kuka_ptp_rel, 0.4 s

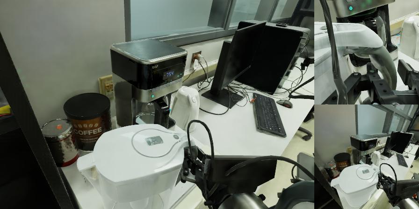R joints 27 24 20 -132 -96 97 -13, 525 206 307, 79 -58 -20, -61 -76 -21, 38. Camera 433 525 660, 46 -69 -56, -81 -59 7

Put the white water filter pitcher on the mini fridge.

PTP_REL {A1 0.00, A2 -0.05, A3 0.03, A4 -0.01, A5 0.10, A6 0.06, A7 -0.01}
GRIP(38.1)
